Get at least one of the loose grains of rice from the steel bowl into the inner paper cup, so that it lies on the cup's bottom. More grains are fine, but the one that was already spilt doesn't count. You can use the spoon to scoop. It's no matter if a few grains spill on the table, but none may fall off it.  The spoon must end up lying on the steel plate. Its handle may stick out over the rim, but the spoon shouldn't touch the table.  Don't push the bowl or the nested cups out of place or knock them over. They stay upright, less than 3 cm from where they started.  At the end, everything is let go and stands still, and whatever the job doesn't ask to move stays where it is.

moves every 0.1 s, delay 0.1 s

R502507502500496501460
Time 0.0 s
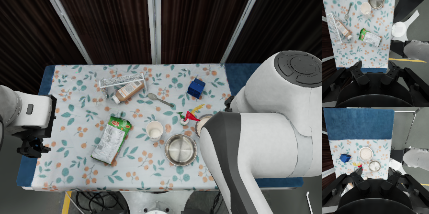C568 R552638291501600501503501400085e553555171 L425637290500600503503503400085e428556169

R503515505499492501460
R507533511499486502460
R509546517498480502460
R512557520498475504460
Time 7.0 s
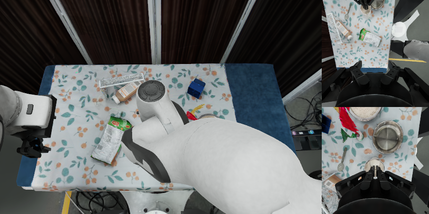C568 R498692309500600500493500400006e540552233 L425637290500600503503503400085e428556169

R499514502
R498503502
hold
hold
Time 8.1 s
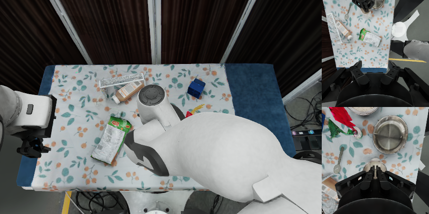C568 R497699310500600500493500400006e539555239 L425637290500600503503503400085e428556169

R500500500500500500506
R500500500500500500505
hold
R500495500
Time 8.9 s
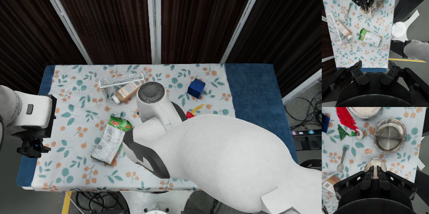C568 R498695310500600500492500400012e539553236 L425637290500600503503503400085e428556169

R500483497
R501496498
hold
hold
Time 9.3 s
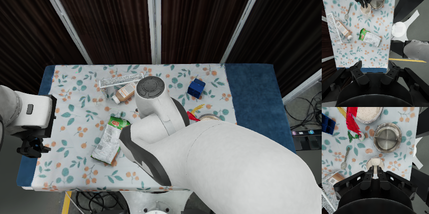C568 R497688310500600500492500400012e541551230 L425637290500600503503503400085e428556169

hold
hold
hold
hold
hold
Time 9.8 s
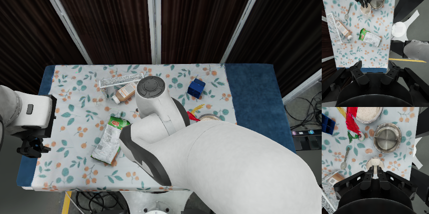C568 R498688310500600500493500400012e541551230 L425637290500600503503503400085e428556169

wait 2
R500497507500502500518
R501494514500504500518
R503497534500507500515
R504503548500510499506
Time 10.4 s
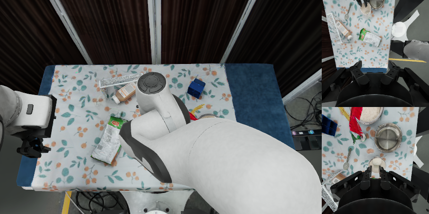C568 R498686313499600500488500401027e541552232 L425637290500600503503503400085e428556169

R505512562500512499500
R504515566499512499500
R504516561499511500500
R504517555500511499500
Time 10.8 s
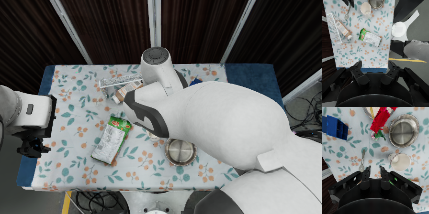C568 R500690337499600500472500404030e539559247 L425637290500600503503503400085e428556169

R502516535500508499500
R500514520500505499500
R500507506
R501502503
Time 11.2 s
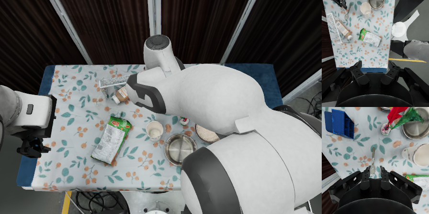C568 R501696350499600500462499408030e537567258 L425637290500600503503503400085e428556169

hold
hold
hold
R503508501
R505516502500502500500
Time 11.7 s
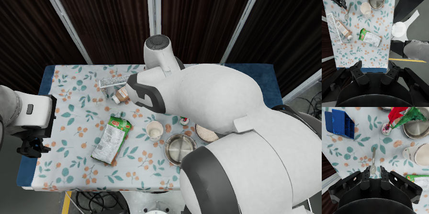C568 R501696350500600500461500408030e537568259 L425637290500600503503503400085e428556169

R507531503500503500500
R507540504500504500500
R503534503500504500500
R500523502
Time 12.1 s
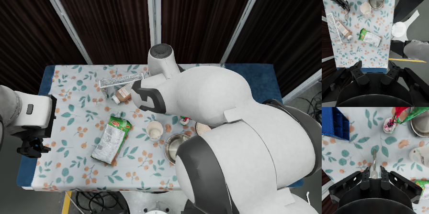C568 R504708350500600499457499410030e536572264 L425637290500600503503503400085e428556169

R498509501
R500506501
R501505502
R500503502
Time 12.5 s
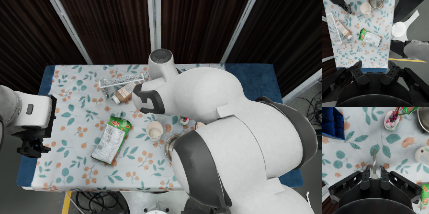C568 R504713351500600499456499410030e535575266 L425637290500600503503503400085e428556169

hold
hold
hold
hold
R500500500500500500470
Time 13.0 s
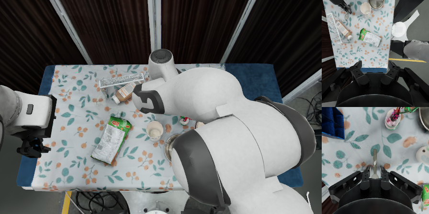C568 R504713351500600500456500410030e535576267 L425637290500600503503503400085e428556169

R500500500500500500470
R500500500500500500474
R500500500500500500483
R500500500500500500492
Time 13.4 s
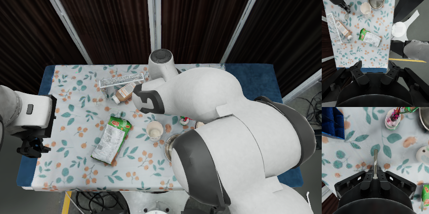C568 R504713351500600500456500410008e535576267 L425637290500600503503503400085e428556169

R500500500500500500492
R500493499500500500492
R499486498
R495470487500502500492
R491461475500503500492
R487454461499507499492
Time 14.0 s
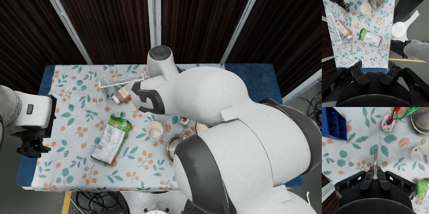C568 R503706349500600500455500411008e535571262 L425637290500600503503503400085e428556169

R487454455498510498492
R492456450498514498492
R496458448498516498492
R504464444498517498492
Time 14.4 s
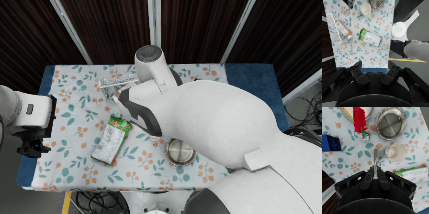C568 R498687330502600497440499420008e537558244 L425637290500600503503503400085e428556169

R508467443498518497492
R519477442498518498492
R526483442497517498492
R535498446498515499492
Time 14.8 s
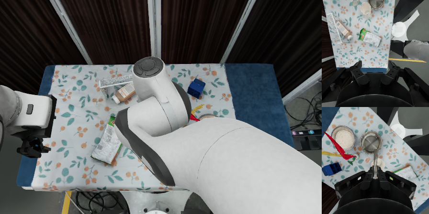C568 R503675307505600493422500438008e544549223 L425637290500600503503503400085e428556169

R540507451498513498492
R541527461499509499492
R538540470500506500492
R523549487
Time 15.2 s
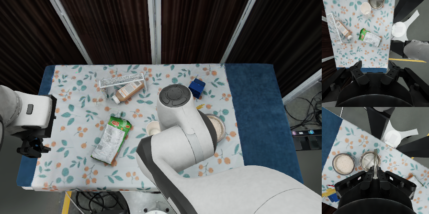C568 R518681289506599489412500452008e550547210 L425637290500600503503503400085e428556169

R511550497
R499536506
R498524505
R499507503
